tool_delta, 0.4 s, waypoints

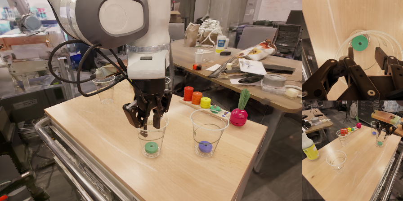R -8 275 357, 0 100 1, 74 0 67, 42. Camera 355, -1 47 88, 100 2 0

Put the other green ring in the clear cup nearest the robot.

R500504459500500500499
